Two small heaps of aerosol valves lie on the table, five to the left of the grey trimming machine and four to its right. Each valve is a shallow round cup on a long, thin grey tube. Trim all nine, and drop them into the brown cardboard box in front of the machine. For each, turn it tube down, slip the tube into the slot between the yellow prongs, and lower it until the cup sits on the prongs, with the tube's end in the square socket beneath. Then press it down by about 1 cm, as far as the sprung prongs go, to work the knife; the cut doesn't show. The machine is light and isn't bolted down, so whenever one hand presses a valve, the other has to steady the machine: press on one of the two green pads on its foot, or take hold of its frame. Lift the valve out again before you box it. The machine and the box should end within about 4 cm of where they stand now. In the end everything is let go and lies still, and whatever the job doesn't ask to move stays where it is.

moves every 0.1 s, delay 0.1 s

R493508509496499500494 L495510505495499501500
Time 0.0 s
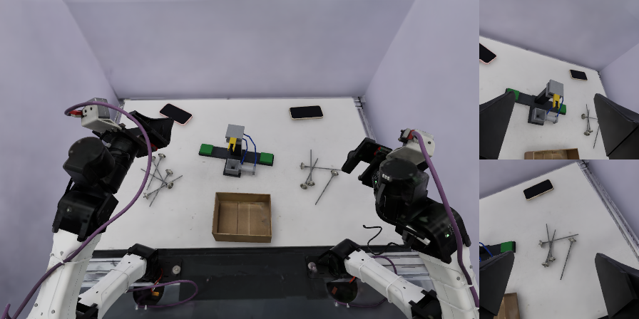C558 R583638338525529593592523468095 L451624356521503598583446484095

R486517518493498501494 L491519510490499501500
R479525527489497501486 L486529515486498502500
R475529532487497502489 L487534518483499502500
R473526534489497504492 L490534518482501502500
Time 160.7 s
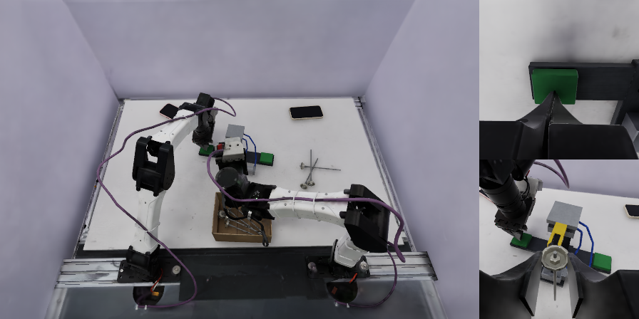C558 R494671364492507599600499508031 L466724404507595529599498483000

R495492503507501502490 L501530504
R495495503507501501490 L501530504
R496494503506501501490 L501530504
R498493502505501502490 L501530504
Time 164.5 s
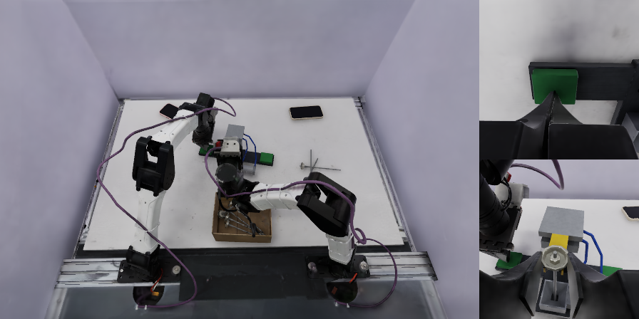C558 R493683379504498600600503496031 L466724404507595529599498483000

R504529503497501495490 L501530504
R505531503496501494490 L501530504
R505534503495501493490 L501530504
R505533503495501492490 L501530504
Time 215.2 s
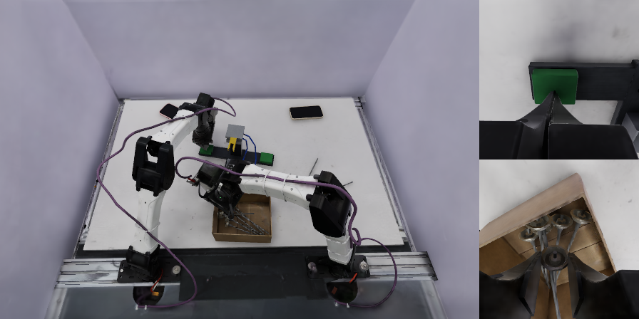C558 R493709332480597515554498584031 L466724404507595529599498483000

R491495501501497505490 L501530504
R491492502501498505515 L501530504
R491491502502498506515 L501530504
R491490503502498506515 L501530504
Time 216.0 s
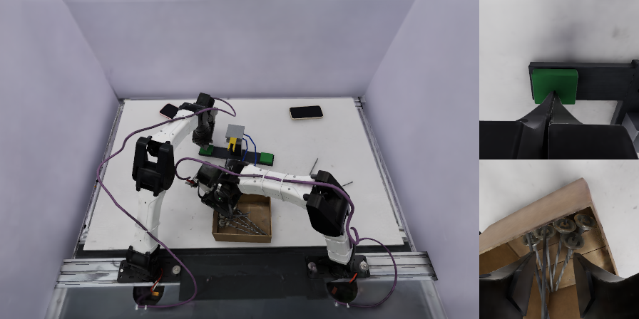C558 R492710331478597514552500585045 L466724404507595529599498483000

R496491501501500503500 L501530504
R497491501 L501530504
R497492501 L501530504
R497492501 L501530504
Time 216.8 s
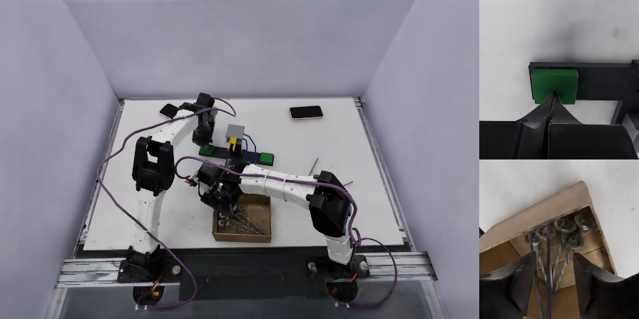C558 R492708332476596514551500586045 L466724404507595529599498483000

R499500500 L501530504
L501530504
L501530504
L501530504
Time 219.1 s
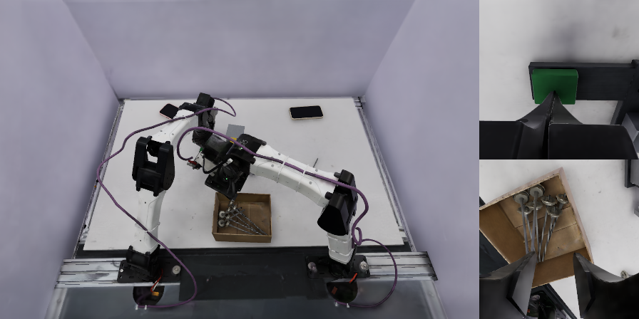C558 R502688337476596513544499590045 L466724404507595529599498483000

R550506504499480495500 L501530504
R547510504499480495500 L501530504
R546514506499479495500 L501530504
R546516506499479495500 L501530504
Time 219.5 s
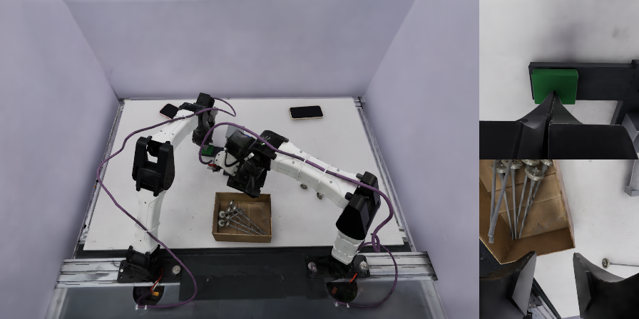C558 R515688339478597510532497595045 L466724404507595529599498483000

R543516506499479496500 L501530504
R543515506499479496505 L501530504
R542515506499478496505 L501530504
R542516506499479496500 L501530504
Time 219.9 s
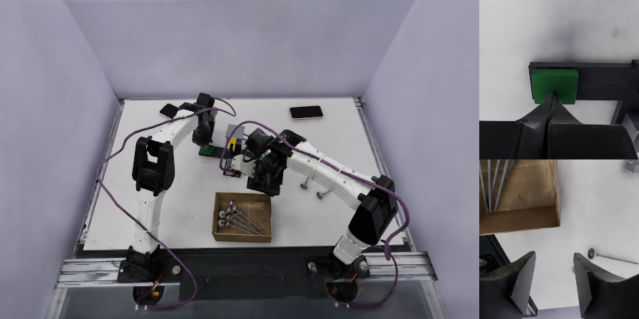C558 R530692342481598507517497598048 L466724404507595529599498483000

R543517505498478496500 L501530504
R543518505498478496500 L501530504
R542518504498478496500 L501530504
R542519503498478496500 L501530504
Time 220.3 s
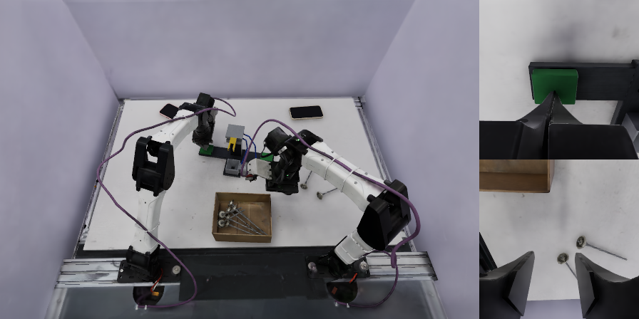C558 R544695346485599504502496600049 L466724404507595529599498483000

R542519503498478496500 L501530504
R541519503498478496500 L501530504
R542521502497478496500 L501530504
R541522502497478496500 L501530504
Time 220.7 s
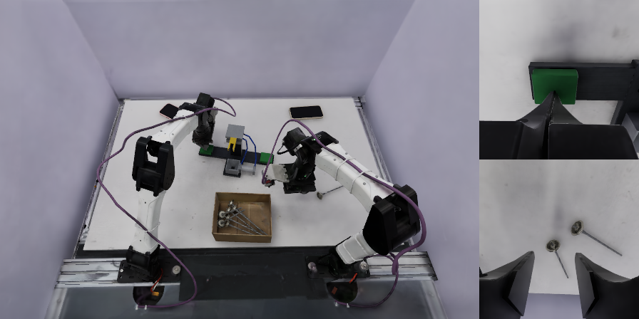C558 R557700348487599502487496599049 L466724404507595529599498483000

R539522501497479496500 L501530504
R529517500497482496500 L501530504
R523516499498483496505 L501530504
R520516498498485496505 L501530504
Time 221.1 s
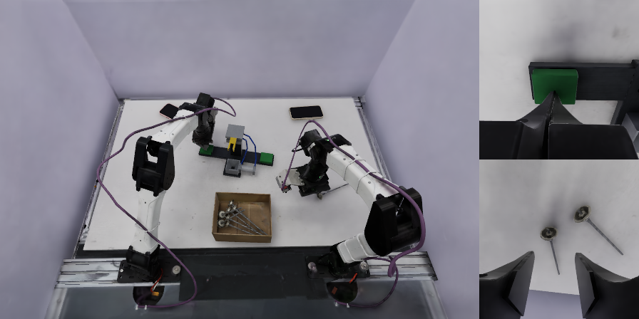C558 R568704351489599500471497596051 L466724404507595529599498483000

R521517496497487496500 L501530504
R520516496497489496500 L501530504
R516514496497490497500 L501530504
R514513494497492497500 L501530504
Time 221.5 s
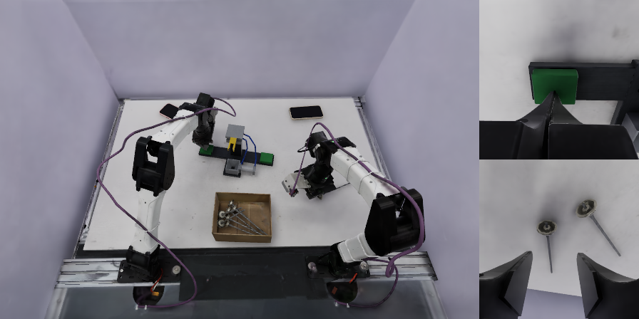C558 R573707352491600500463497593054 L466724404507595529599498483000

R513512494496493497500 L501530504
R513512493496493497500 L501530504
R513512493496494497500 L501530504
R512512491495494497500 L501530504
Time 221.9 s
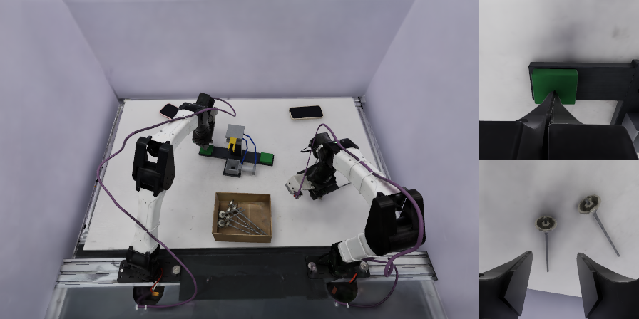C558 R576709353492600500459496591054 L466724404507595529599498483000

R509510491495495497500 L501530504
R507509491495496497500 L501530504
R505509490495497498500 L501530504
R505509490495498498500 L501530504
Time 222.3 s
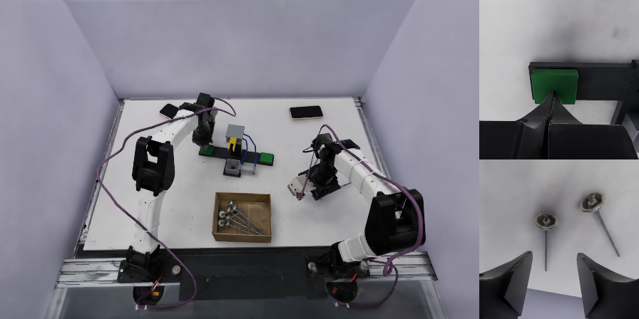C558 R577709353492600500457496590054 L466724404507595529599498483000

R505508489495498498500 L501530504
R505508489495498498500 L501530504
R505507490495499498500 L501530504
R503504493496499498500 L501530504
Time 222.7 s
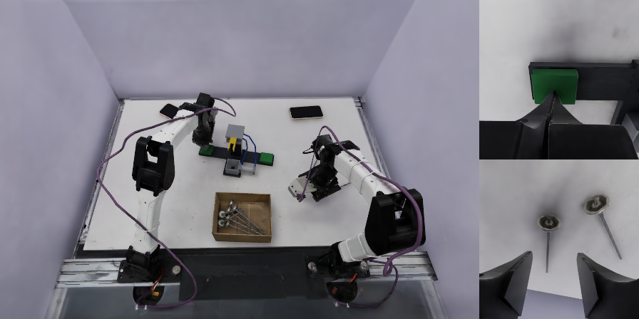C558 R577711352493600499456498590054 L466724404507595529599498483000

R502502496 L501530504
R501502497 L501530504
R501502497 L501530504
R500502497 L501530504
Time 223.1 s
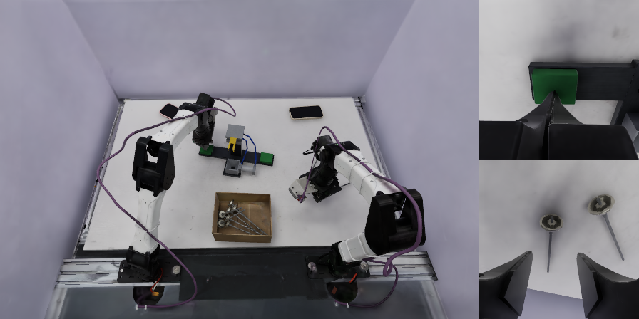C558 R578711352494600498455499589054 L466724404507595529599498483000

R500502497 L501530504
R500501498 L501530504
R500501499 L501530504
L501530504
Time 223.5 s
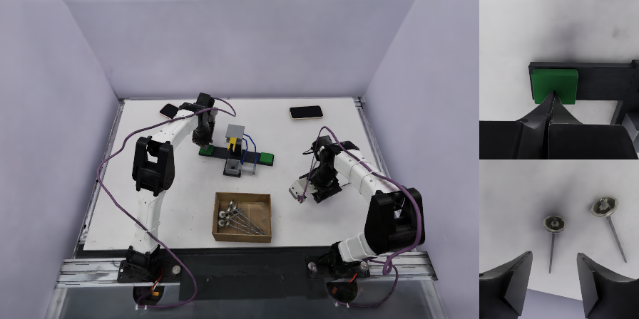C558 R578711351494600497455501589054 L466724404507595529599498483000

L501530504
L501530504
L501530504
R499509500500503502496 L501530504
R498518499500505503500 L501530504
R498518499500506503500 L501530504
R497519502501506503500 L501530504
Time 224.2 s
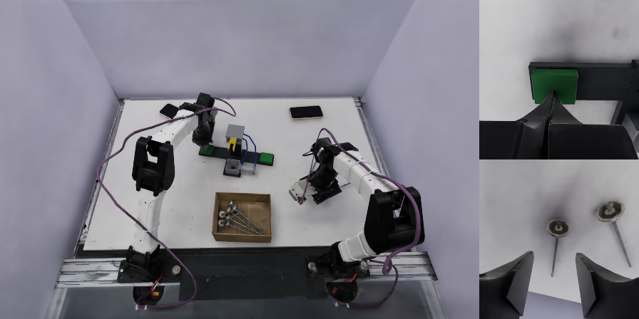C558 R579714350495600494456503590051 L466724404507595529599498483000

R496515507503505503500 L501530504
R495516507503504504500 L501530504
R495515506502504504500 L501530504
R495513506503504504500 L501530504
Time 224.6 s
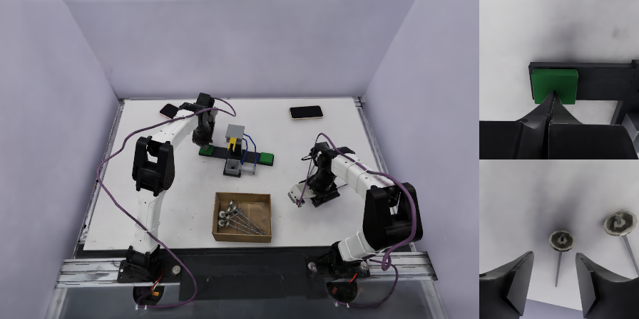C558 R579719349495600493458504591051 L466724404507595529599498483000

R495511506503504504500 L501530504
R496511505503503504500 L501530504
R496510506502503504500 L501530504
R496509506502503503500 L501530504
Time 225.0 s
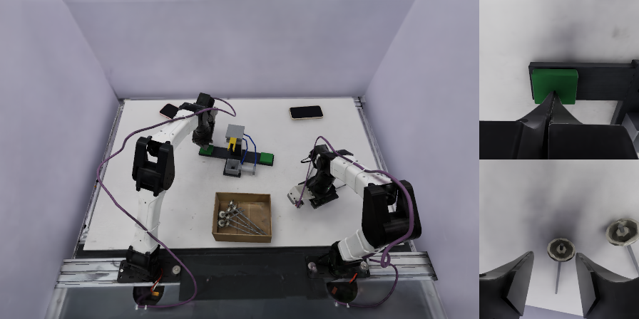C558 R579722349494600494459503591051 L466724404507595529599498483000

R495506506502503503500 L501530504
R495504505502503503500 L501530504
R495502504502502503500 L501530504
R495502503502502503500 L501530504
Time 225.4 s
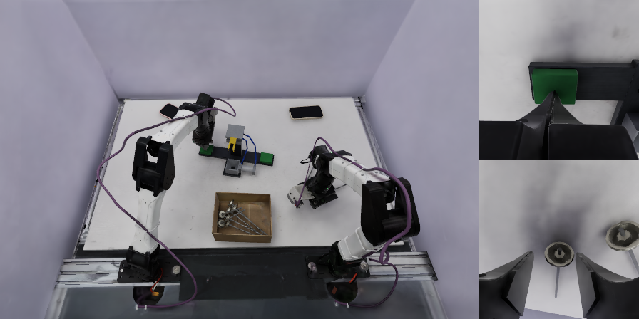C558 R579724350494600494460503591051 L466724404507595529599498483000

R495502503502502503500 L501530504
R495501503502502503500 L501530504
R496501503502502503500 L501530504
R497500502501501502500 L501530504
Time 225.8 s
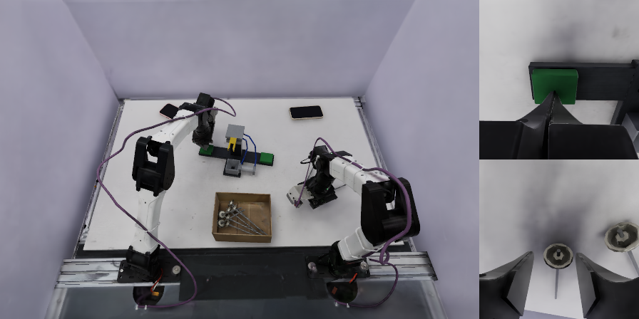C558 R578724350493600495461502592051 L466724404507595529599498483000

R498500501 L501530504
L501530504
L501530504
L501530504
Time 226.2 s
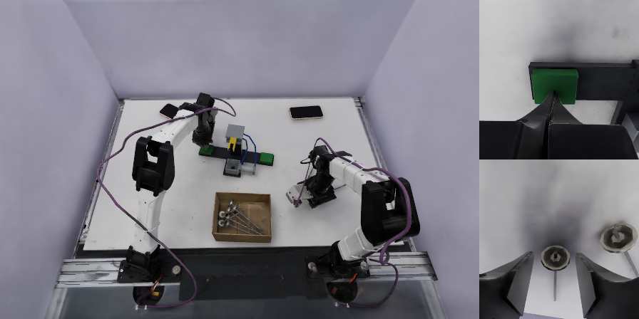C558 R578724350491600495461501592051 L466724404507595529599498483000

R500499500500500500460 L501530504
R500499500500500500460 L501530504
R500499500501500500462 L501530504
R500499500501500500471 L501530504
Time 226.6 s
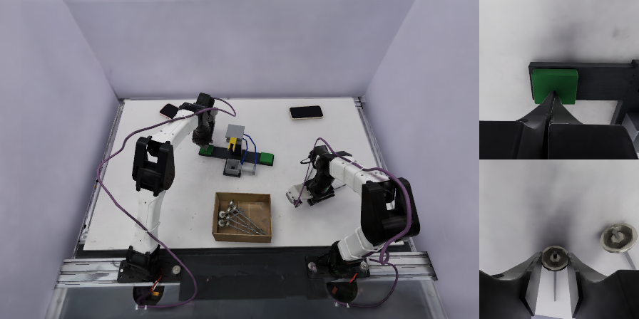C558 R578724350491600495461501592030 L466724404507595529599498483000

R500499500501500500471 L501530504
R500499500500500500471 L501530504
R500486502501501501490 L501530504
R500473504501502502490 L501530504
R494455507505507507490 L501530504
R488440512509512512490 L501530504
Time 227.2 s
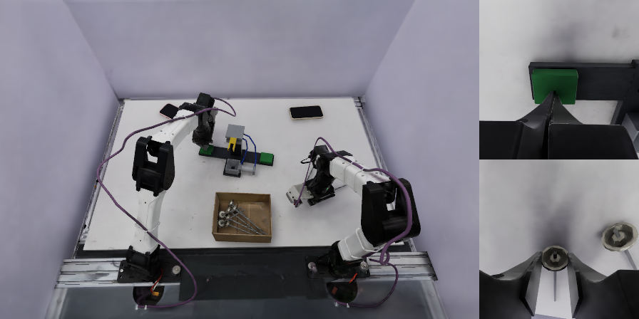C558 R577721351490599496463500593031 L466724404507595529599498483000

R480436512511516516490 L501530504
R474440508509518518490 L501530504
R468449505508519519490 L501530504
R463454504507519519490 L501530504
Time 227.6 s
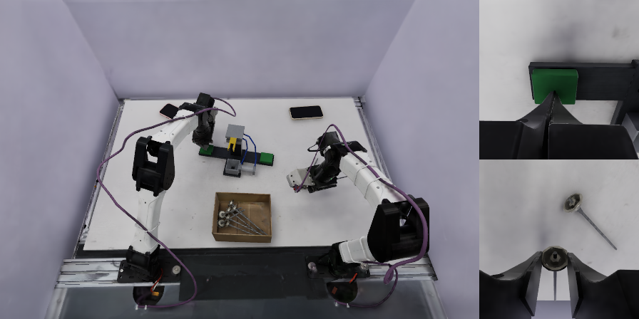C558 R573706354477597510477485596031 L466724404507595529599498483000

R459458505508519520490 L501530504
R457457508510519521490 L501530504
R457458512512521521490 L501530504
R456458516514521521490 L501530504
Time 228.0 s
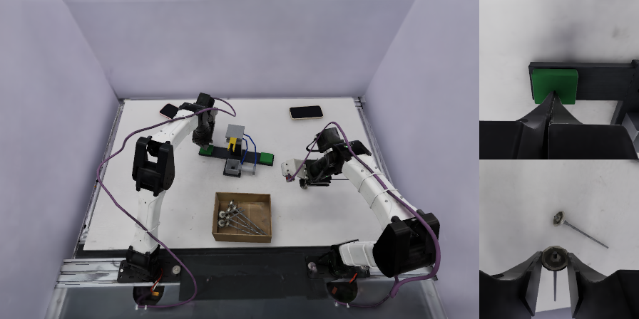C558 R563697353465592519496478597031 L466724404507595529599498483000

R455459519515522522490 L501530504
R455461520516522522490 L501530504
R457464521516523522490 L501530504
R459468521516523521490 L501530504
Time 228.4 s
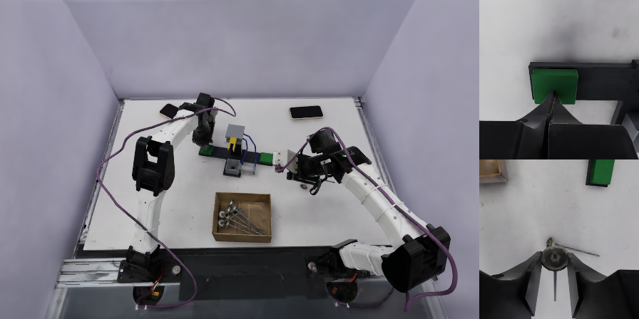C558 R549688353454581535518469594030 L466724404507595529599498483000

R462472521515524521490 L501530504
R462471522516525521490 L501530504
R463469523517526522490 L501530504
R463467524518526522490 L501530504
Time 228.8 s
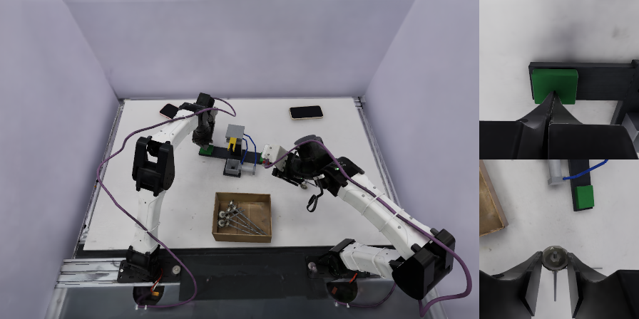C558 R537685354449570550538466586030 L466724404507595529599498483000

R465466524519527523490 L501530504
R466465525520527524490 L501530504
R467466524520528525490 L501530504
R467466524519528525490 L501530504
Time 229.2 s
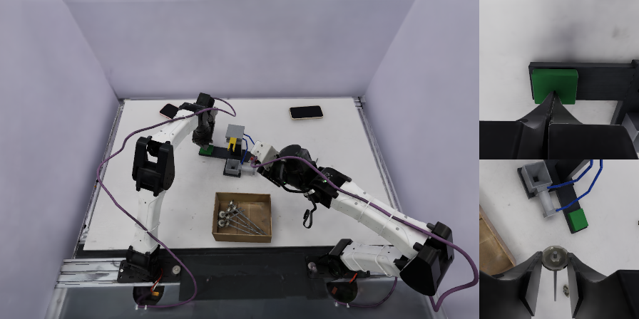C558 R525681355449555566558465574030 L466724404507595529599498483000

R467468524518528525490 L501530504
R468469523518528525490 L501530504
R470470521518528526490 L501530504
R472470519518528526490 L501530504
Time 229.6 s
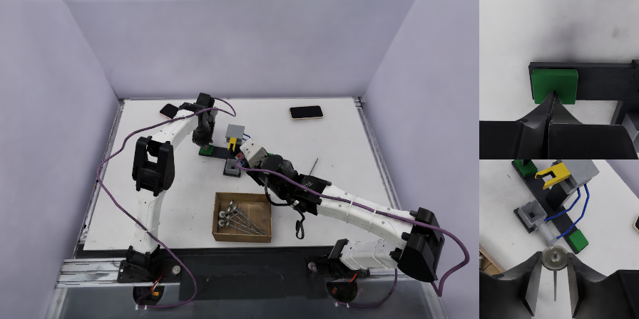C558 R513678357455539580575468558030 L466724404507595529599498483000

R474470518518528527490 L501530504
R475470516518528527490 L501530504
R484470514515523523490 L501530504
R486467512515522523490 L501530504
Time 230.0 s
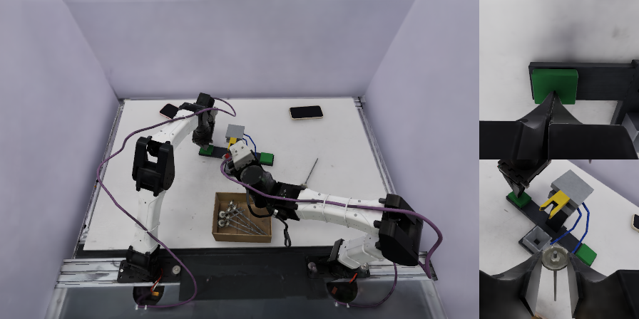C558 R503679359466524591588475539030 L466724404507595529599498483000

R487464511514520523490 L501530504
R485463511514519523490 L501530504
R488468508511515519490 L501530504
R490471506510514518490 L501530504
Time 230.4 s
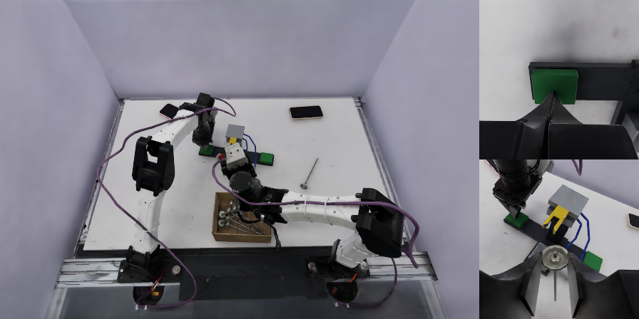C558 R498677362477512596595482525030 L466724404507595529599498483000

R492472505509513517490 L501530504
R491474505509512517490 L501530504
R490478504508511515490 L501530504
R491479503508511515490 L501530504
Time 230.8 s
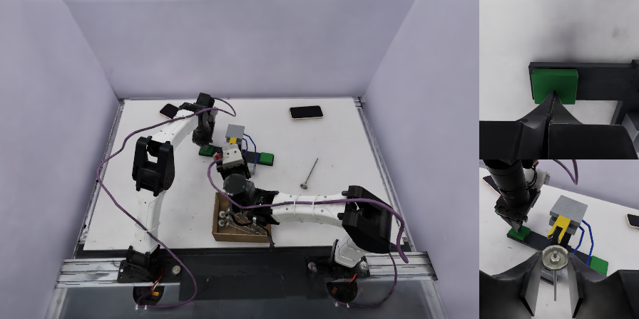C558 R495675362483505598598489517030 L466724404507595529599498483000

R490478503508511514490 L501530504
R493479502507509512490 L501530504
R496480502506508510490 L501530504
R500481501504506508490 L501530504
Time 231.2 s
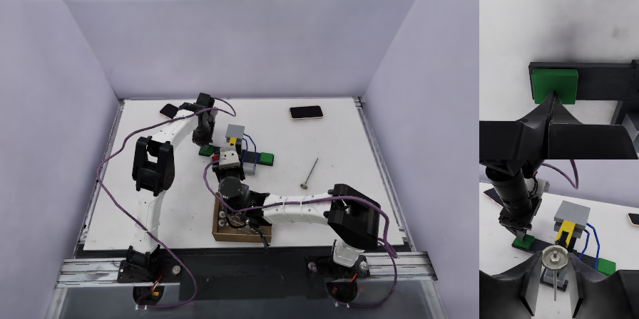C558 R492675363489500599599496511030 L466724404507595529599498483000

R500481501504505507490 L501530504
R499483501503504506490 L501530504
R499484501503504505490 L501530504
R498487500502503504490 L501530504
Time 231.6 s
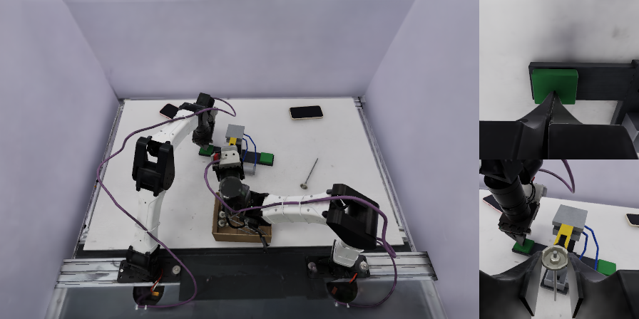C558 R492672364491498600600499509030 L466724404507595529599498483000

R499493500501502502490 L501530504
L501530504
R500502500 L501530504
R499502500 L501530504
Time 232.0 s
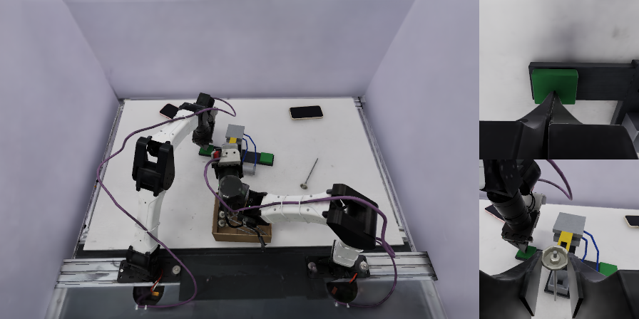C558 R491669364494496600600502506030 L466724404507595529599498483000

L501530504
L501530504
L501530504
R500502506499501500490 L501530504
R501503511499502501490 L501530504
R503506520499505501490 L501530504
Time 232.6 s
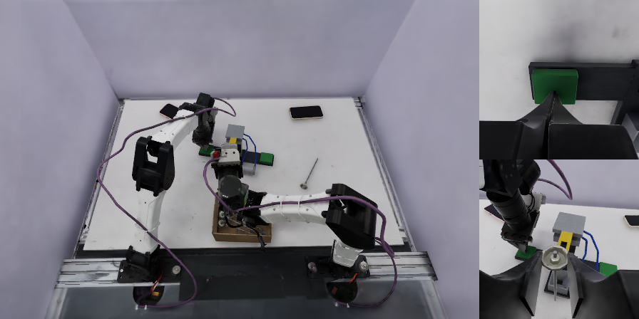C558 R491669364494496600600502506030 L466724404507595529599498483000

R505510527499507500490 L501530504
R508510530499507500490 L501530504
R509508527499507500490 L501530504
R508504522499505501490 L501530504
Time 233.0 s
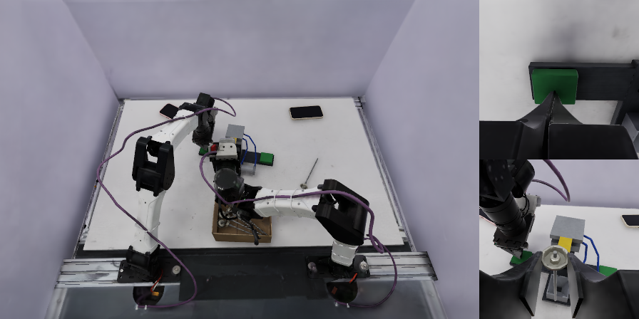C558 R491672370500496600600501500030 L466724404507595529599498483000

R506502520500505502490 L501530504
R506506522500505502490 L501530504
R507512524499505501490 L501530504
R507519519499504501490 L501530504
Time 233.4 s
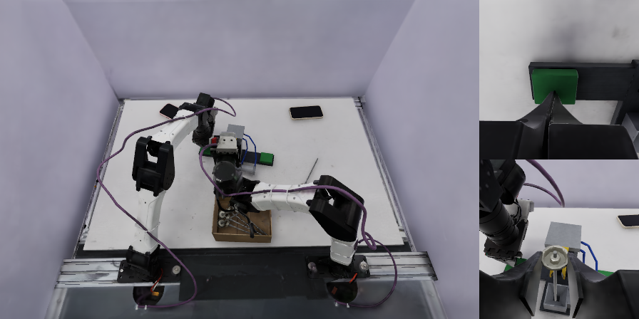C558 R492673377505497600600501495030 L466724404507595529599498483000

R506522513500503502490 L501530504
R505526507500502502490 L501530504
R504529505500501501490 L501530504
R507530503 L501530504
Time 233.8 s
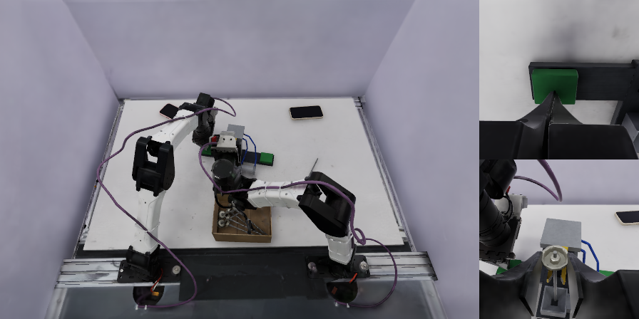C558 R492678380508497600600501492030 L466724404507595529599498483000

R507530502498500498490 L501530504
R507530502497500496490 L501530504
R506531501497499495490 L501530504
R507526501497499496490 L501530504
